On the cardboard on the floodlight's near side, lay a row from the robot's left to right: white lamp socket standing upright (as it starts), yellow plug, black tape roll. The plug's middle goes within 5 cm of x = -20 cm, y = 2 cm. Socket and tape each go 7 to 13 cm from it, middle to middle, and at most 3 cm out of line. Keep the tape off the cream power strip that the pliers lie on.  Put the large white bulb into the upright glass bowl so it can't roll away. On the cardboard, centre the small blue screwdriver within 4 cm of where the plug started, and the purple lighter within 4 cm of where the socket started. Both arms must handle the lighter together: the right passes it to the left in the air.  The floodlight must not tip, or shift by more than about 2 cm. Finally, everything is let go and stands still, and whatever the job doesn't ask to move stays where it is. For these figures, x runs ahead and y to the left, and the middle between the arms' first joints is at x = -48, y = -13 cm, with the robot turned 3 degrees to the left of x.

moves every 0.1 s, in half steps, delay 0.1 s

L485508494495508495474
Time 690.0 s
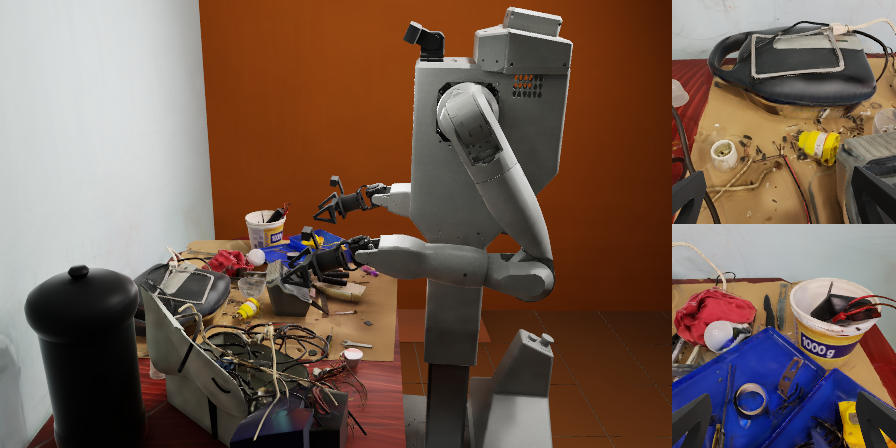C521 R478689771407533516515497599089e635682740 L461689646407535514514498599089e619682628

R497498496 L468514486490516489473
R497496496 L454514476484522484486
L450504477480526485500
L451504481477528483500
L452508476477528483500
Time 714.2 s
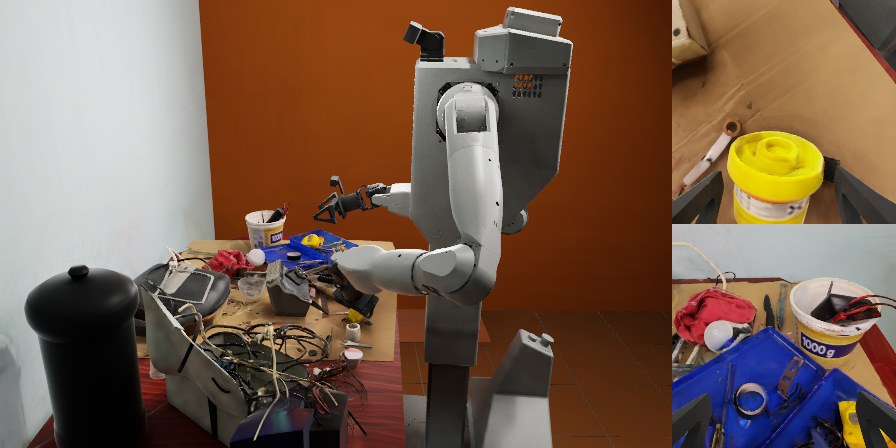C521 R478689771407533516515497599089e635682740 L513728663522584549577516439068e566651554

hold
hold
hold
L497486490
L494472483
L491460475
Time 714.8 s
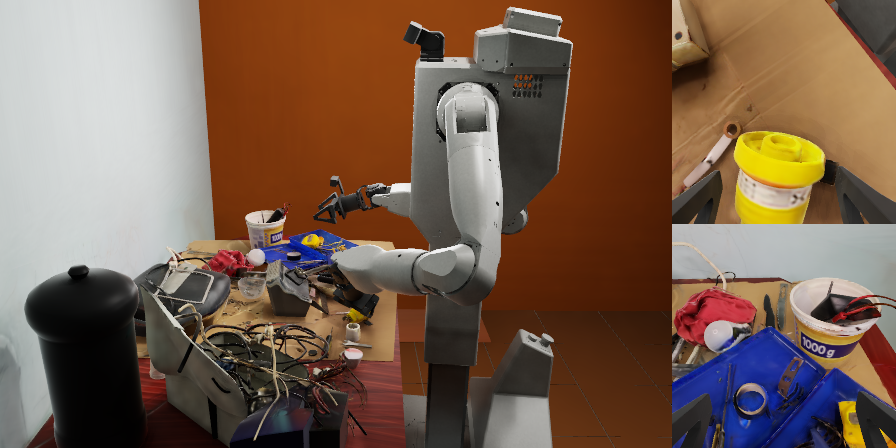C521 R478689771407533516515497599089e635682740 L514726663523584550578515439069e566650553

L488454469
L495472478
L501492490
hold
L505502503
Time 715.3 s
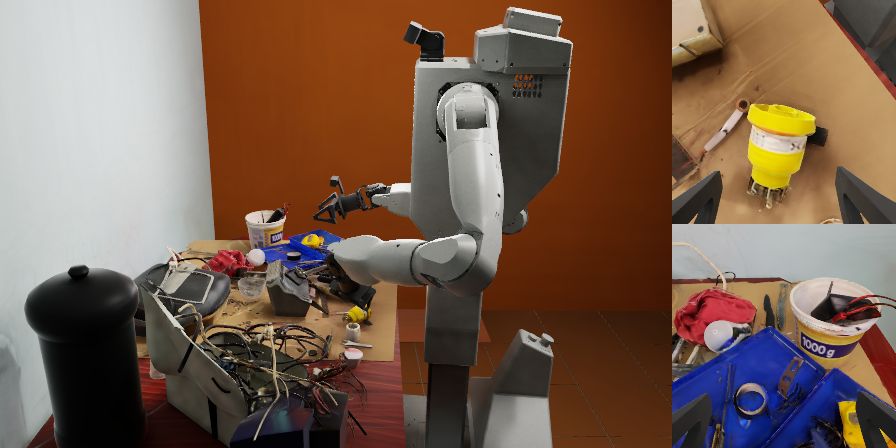C521 R478689771407533516515497599089e635682740 L511719658522584549577516439069e565644549

hold
hold
hold
hold
R486516500503492494460 L486484488502498500477
R473530498506484485460 L475466479504496497477
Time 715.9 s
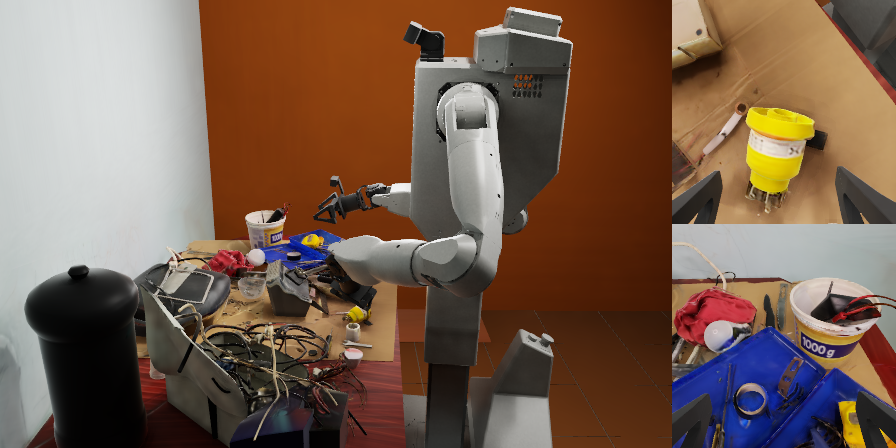C521 R478689771407533515515497599082e634682742 L512719658522584550578515439064e564643548

R464536501509476479460 L466456470505494495489
R460528503511472478478 L463456465505490493500
R460528505511470476494 L465458468507488491500
R462530505513470476500 L465460466507488491500
R462530505513470476500 L467462468509488491500
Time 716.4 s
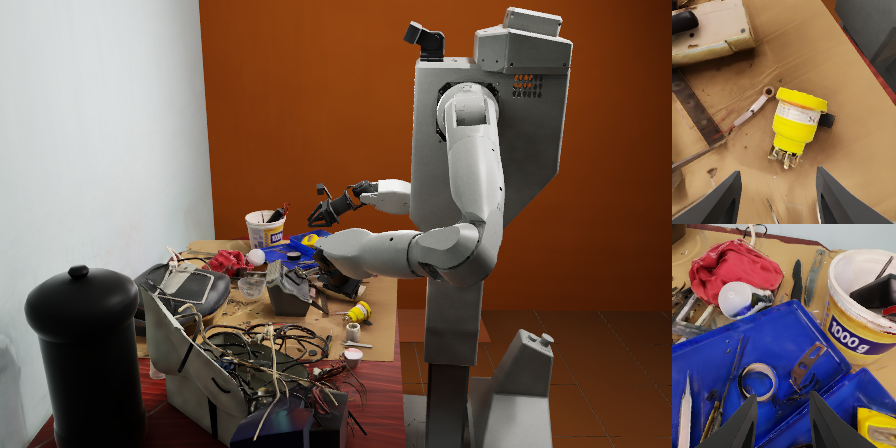C521 R470699769414551497491491599032e625684761 L504708653523579557584514447045e563636544

R463528507513470476500 L467462466509488491500
R461528509513470476500 L467462466507488491500
R461526513513472478500 L467464468507488491500
R472512516511484488500 L479478479503492495500
R476510513509484489500 L483482480503494495500
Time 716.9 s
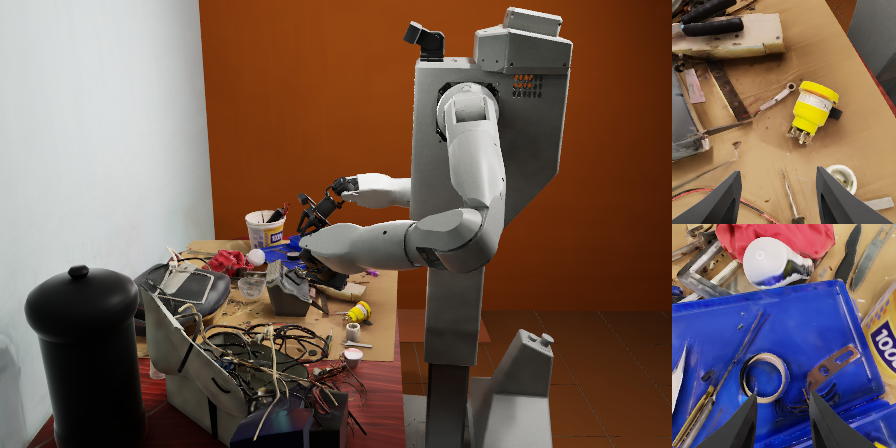C521 R462708768430569481463488592032e609681785 L495698646523572565590510458045e561628540

R482522500508480483500 L483480482505492493500
R480522505508482483500 L481482482505492495500
R474506518510482486500 L481486482505492495500
R478506515510480484500 L486488486507492493500
R481506509510482484500 L488492487505492493500
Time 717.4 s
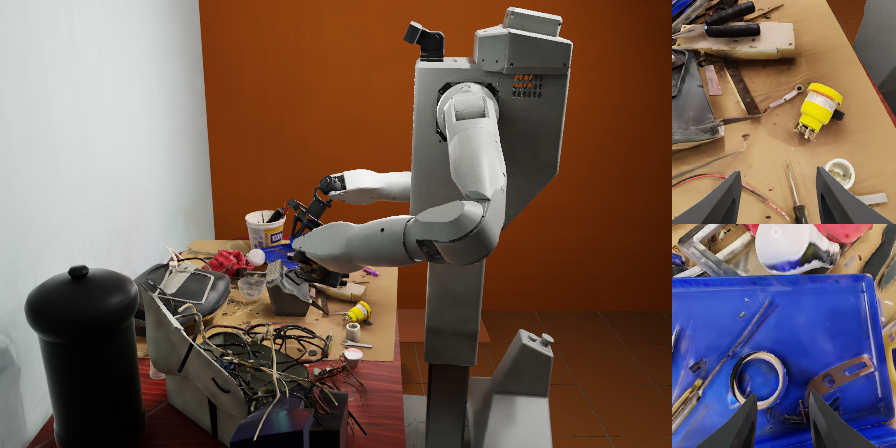C521 R459713767444579474447490584032e597676798 L492694642523567570593507464045e561624539

R482504515512482484500 L490494489505490493500
R486504512511476480500 L488492489507488493500
R486496516508484487500 L493498491505492495500
R481490523511484488500 L495502493505492495500
R488498514511476480500 L493502495509488493500
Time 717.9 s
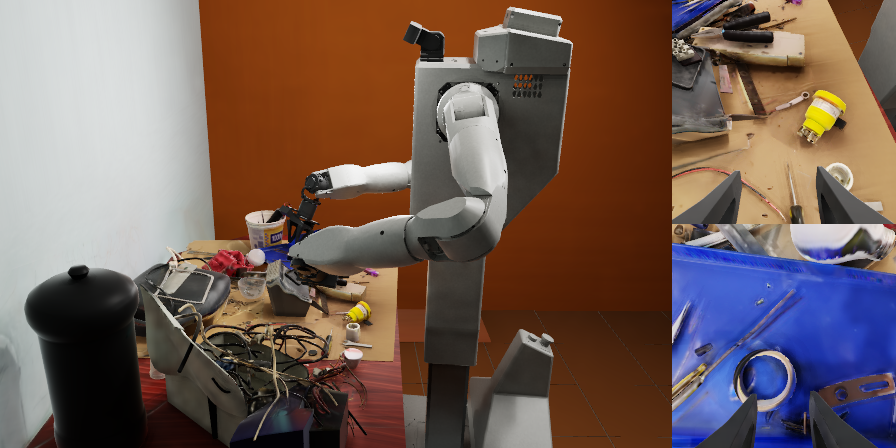C521 R457716767463588471431495572032e583668810 L490692640521562576596502472045e561622538

R493502507509476479500e429450542 L495504495507490491500
R482492517510480484500e434454533 L497508494505492493500e510512503
R481486521509488493500 L496502501504494497500
R480484519 L500504502
R493492509 L504504501
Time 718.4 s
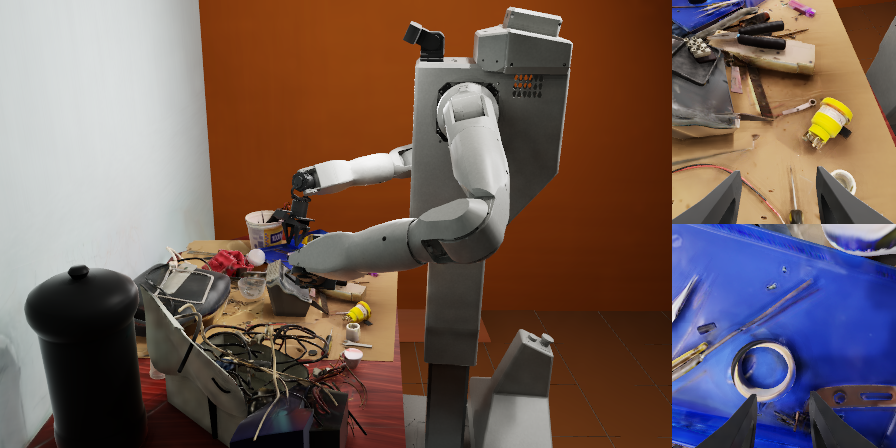C521 R456717768480594471421501561032e571659817 L488692639518558580598499479045e563622538

R504504499
R504504499
hold
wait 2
R498516498
R495532493
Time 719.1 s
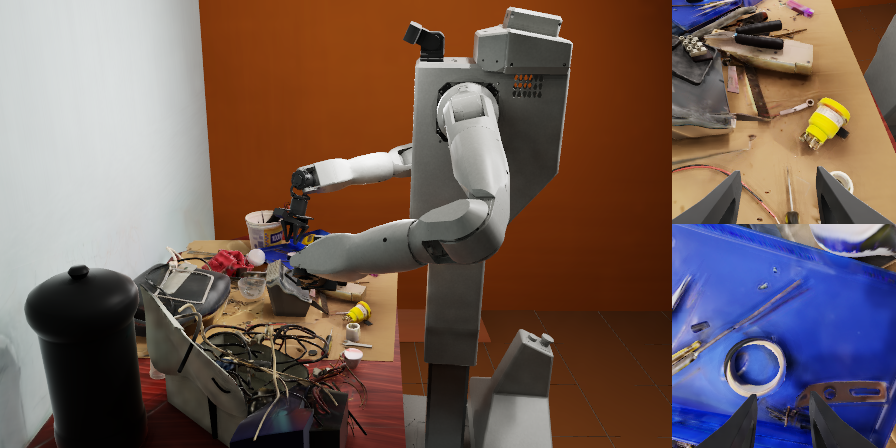C521 R456716768479594472420500560032e570659817 L489693639518557580598499479045e563623538

R494540489
R495540480
R496532482
R492524489
R495514493498502500474
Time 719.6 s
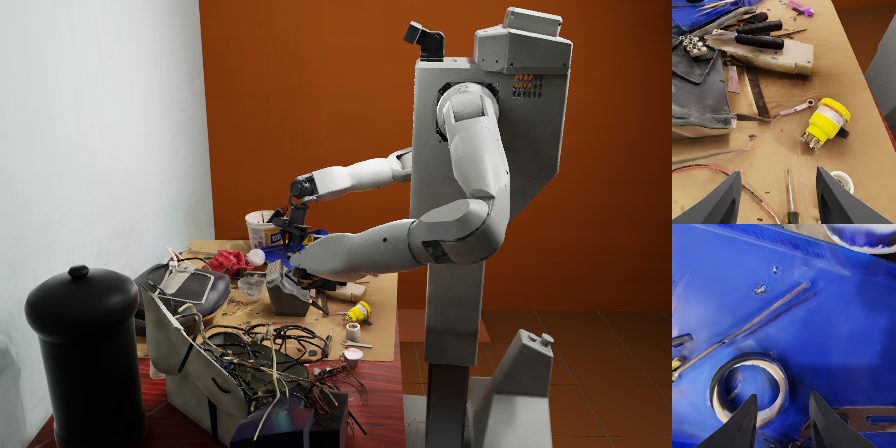C521 R455724766480594472420501560032e569662814 L489693640518557580598499479045e563623538

R495504497498502500474
R501502496498500500487
hold
hold
hold
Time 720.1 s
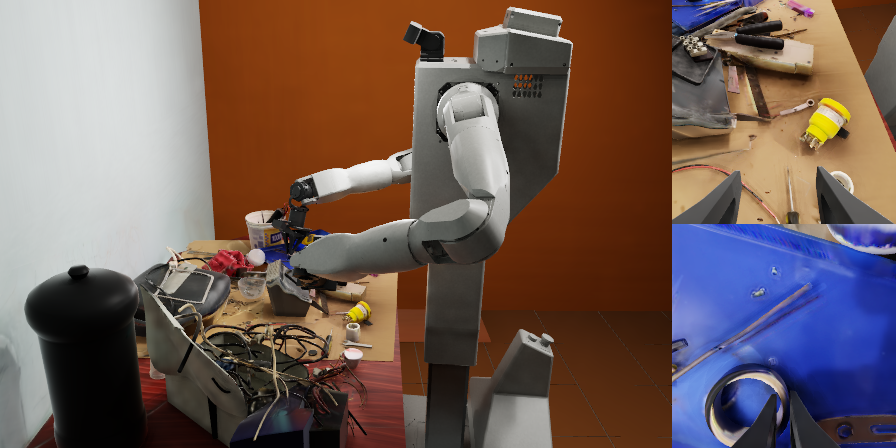C521 R455726766479594472420500560008e569663813 L489693640518557580598499479045e563623538

R502488500
R502474502
R503458506
R502446512
R502464512
R497482506
R498494500
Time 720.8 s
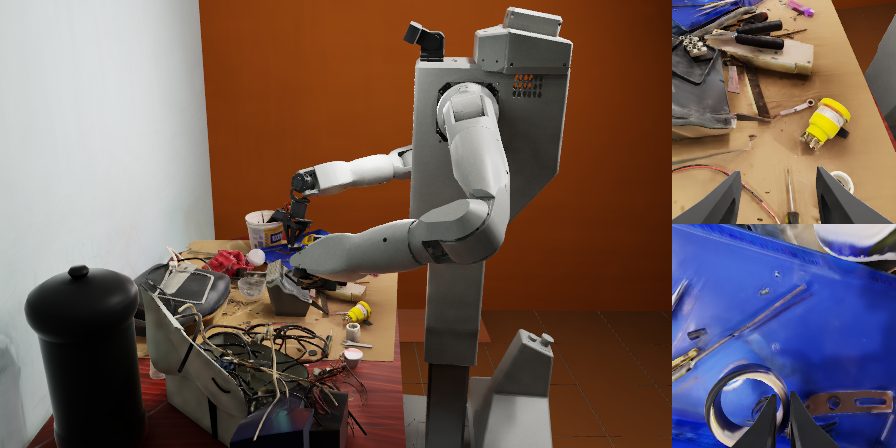C521 R455718767478594472420499560008e570660816 L489693640518557580598499479045e563623538

hold
hold
R498496500
R498496500
hold
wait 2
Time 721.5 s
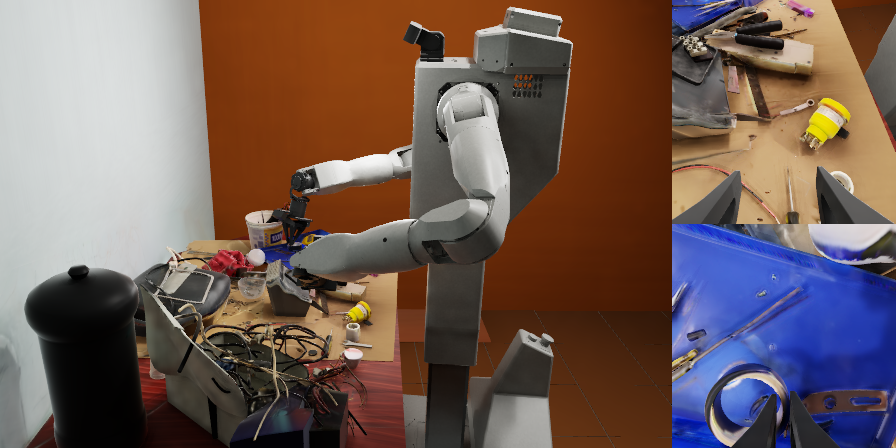C521 R455717767478594472420500561008e570660816 L489693640518557580598499479045e563623538

R511488488500496500500
R521478475500490500500
R530478457500484500500
R533486449502484502500
R537492444500482502500
R541496444500482500500
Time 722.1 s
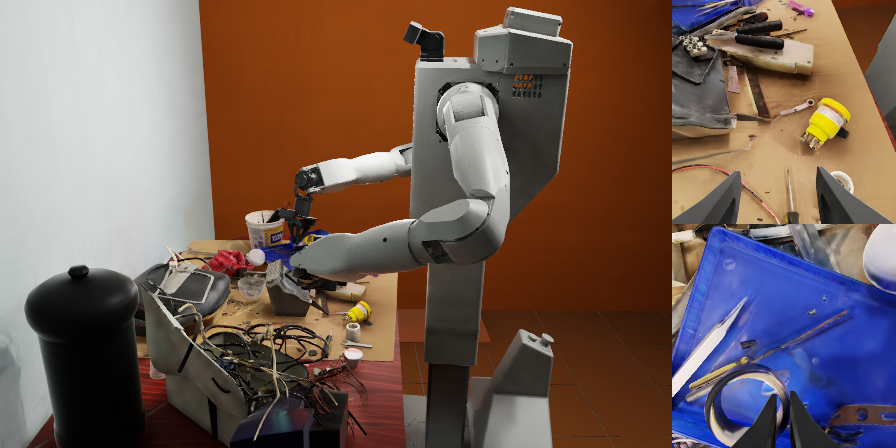C521 R461714757482593469415501552008e571659818 L489693640518557580598499479045e563623538

R541498448500482500500
R539498448500482502500
R539498446500482502500
R539498444502482502500
R539498444502482500500
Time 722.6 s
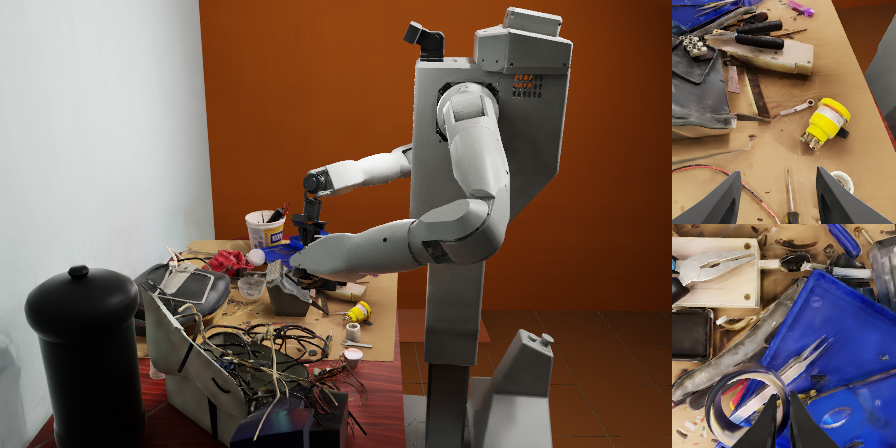C521 R472713743487594467408501539008e572659818 L489693640518557580598499479045e563623538

R536494442500482500500e500516484
R531492443500482502500e500518482
R532496437499482504500
R543502433498480500500
R540500436500482500500
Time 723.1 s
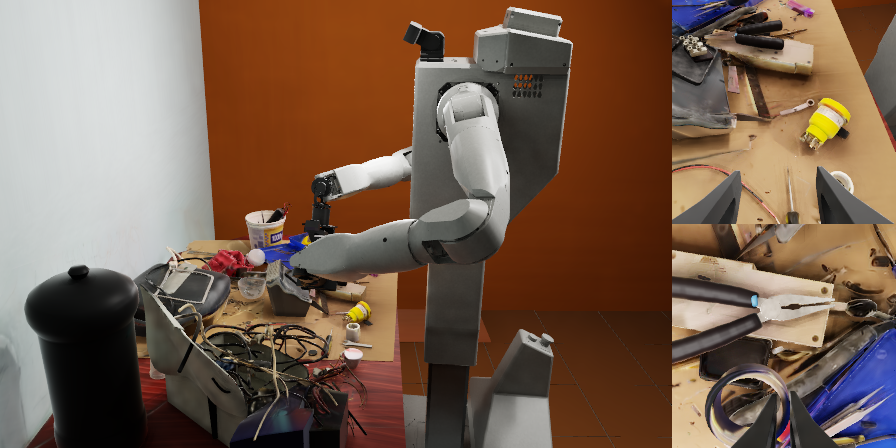C521 R482713730493594466403501524008e571661815 L489693640518557580598499479045e563623538

R532494439500486502500
R528490440498488502500
R532492439498492502500e504528467
R532496439e509534462
R543502430
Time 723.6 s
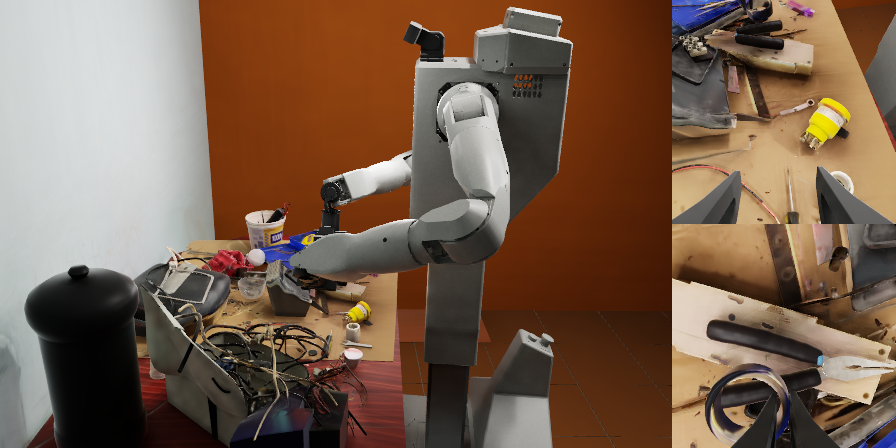C521 R490712716495594467401499514008e570665810 L489693640518557580598499479045e563623538

R547506431
R541502434
R538502436e562572405
R544506427e568572396
R559512415495498497500e565562398
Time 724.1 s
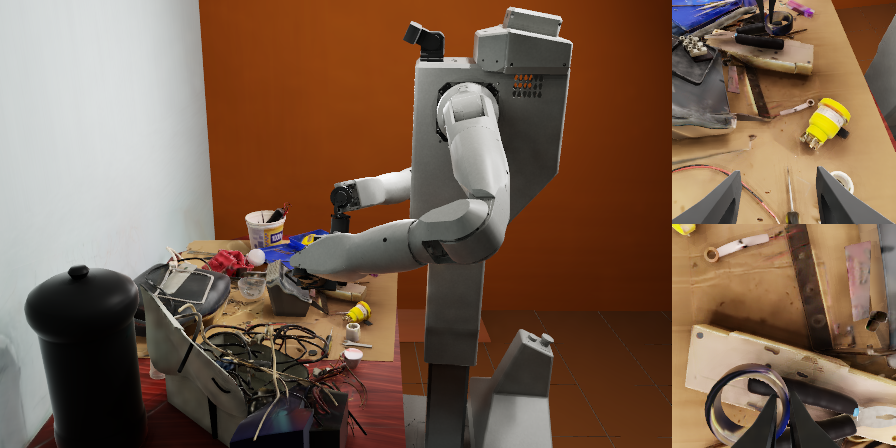C521 R497713703494594468401498514008e576675798 L489693640518557580598499479045e563623538

R559516415495498495500
R546514427
R530524441e547530429
R527532446
R530550455
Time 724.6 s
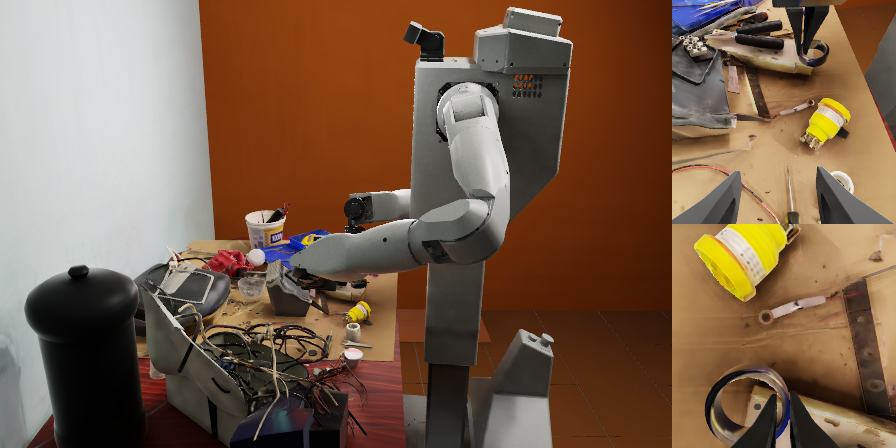C521 R508717687495594467401500513008e588685779 L489693640518557580598499479045e563623538

R522558471e564518437
R509554489e566516434
R509548489
R516534484
R507522493e537504459
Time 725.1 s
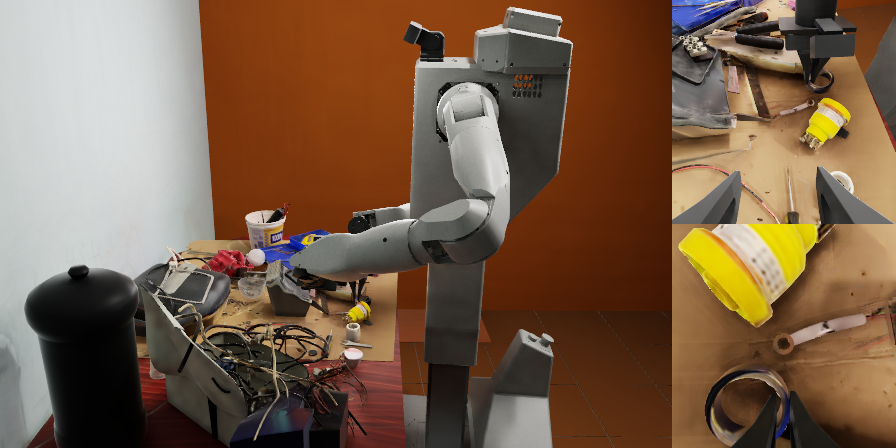C521 R512729682497594467401501513008e599689766 L489693640518557580598499479045e563623538

R500510498498500502520e529504464
R503504492498502500520
R514504488498498498513
hold
hold
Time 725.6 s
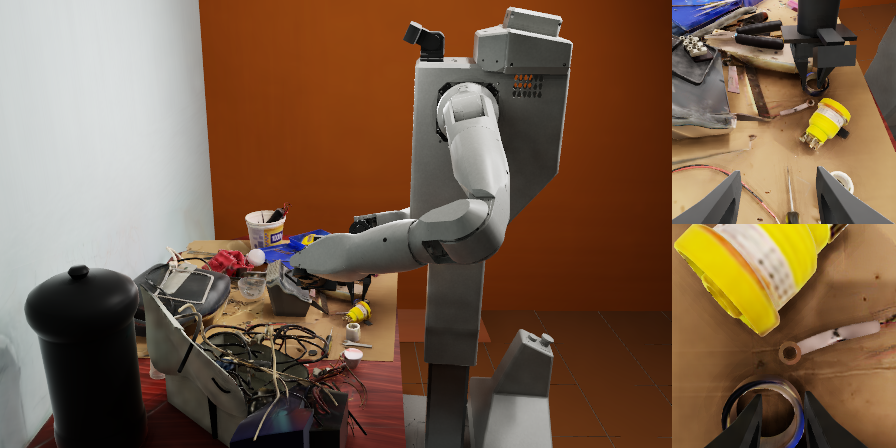C521 R512731682496594466401501513026e603689762 L489693640518557580598499479045e563623538

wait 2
R501484506
R502466512
R500452518e507500495
R499450524e509500493
R498468512
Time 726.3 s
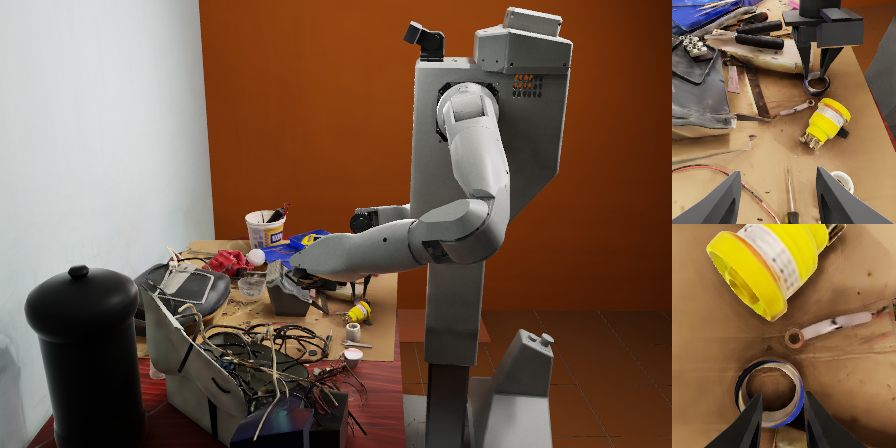C521 R512725685496594466401501513026e603689763 L489693640518557580598499479045e563623538

R505490495
R505502495
R504502497
hold
hold
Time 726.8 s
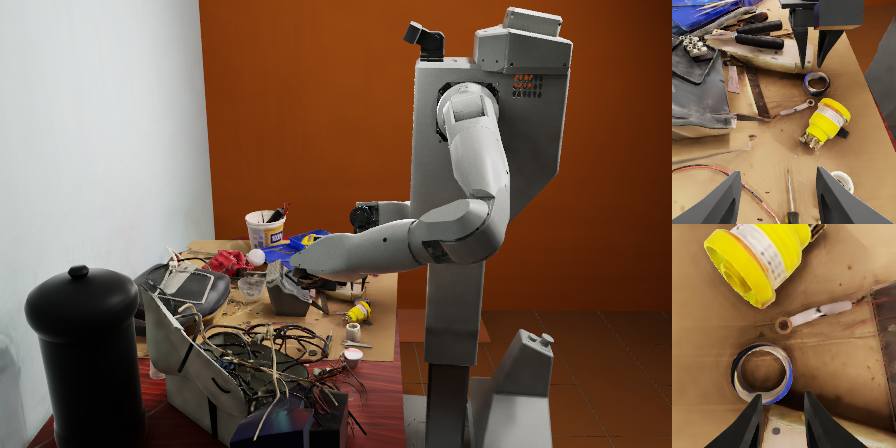C521 R511722686495594466401499513026e604689763 L489693640518557580598499479045e563623538

R504484512500496498518
R504468528500490498518
R501470550500486502510
R493478570503486504500e495488555
R496488577504486501500
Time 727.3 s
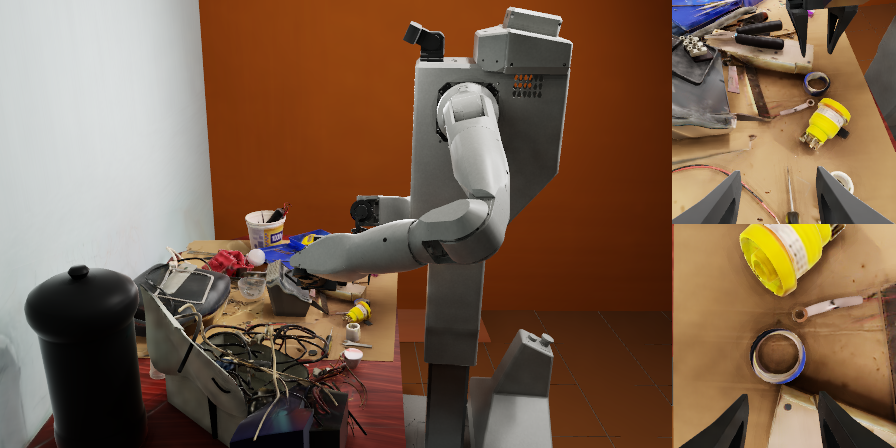C521 R514717690499593464400501505043e603688768 L489693640518557580598499479045e563623538

R504492572502484502500
R506496572502484502500
R508498572502484500500e489466594
R508502574502484500500e484460603
R503502582502482502500e484454603
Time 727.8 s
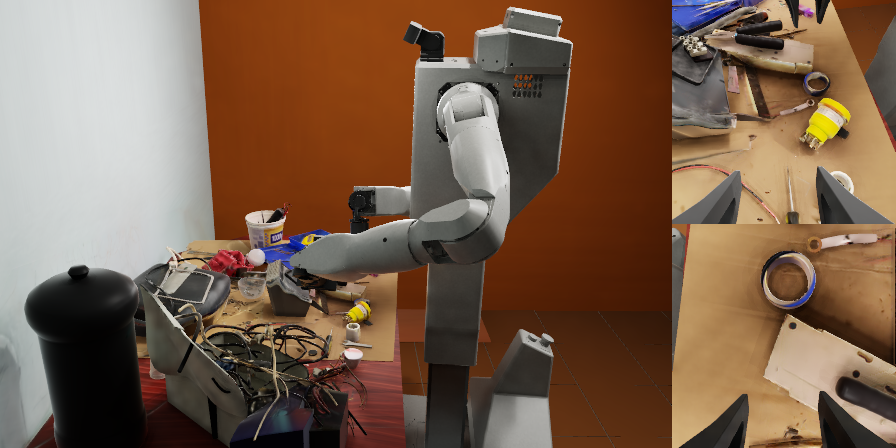C521 R516716706505593464400503492043e603683783 L489693640518557580598499479045e563623538

R494500588505484503500
R497502583505484503500
R504504570502484502500e495452579
R508506570502484500500e491446584
R509508580504482499500
